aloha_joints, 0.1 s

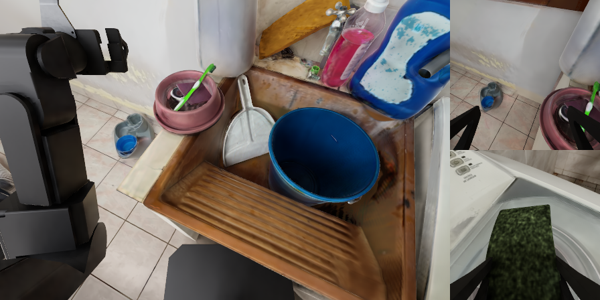R joints 34 46 -46 -88 -58 -54 37, 213 -788 360, 9 -78 -62, -100 -7 -5, 65. L joints 20 -15 3 121 14 5 -78, 583 272 500, 88 0 -48, 0 -100 -1, 100. Torso joints 14. Base. Camera 216 24 742, 49 0 -87, 0 -100 0
[0.345, -0.270, 0.047, 2.104, 0.251, 0.092, -1.368, 1.00, 0.588, 0.807, -0.808, -1.535, -1.006, -0.948, 0.646, 0.65, 0.014, 0.000, 0.000, 0.000]

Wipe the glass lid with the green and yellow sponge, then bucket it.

[0.345, -0.270, 0.047, 2.104, 0.251, 0.092, -1.368, 0.99, 0.603, 0.823, -0.787, -1.584, -0.995, -0.975, 0.672, 0.38, 0.014, 0.000, 0.000, 0.000]
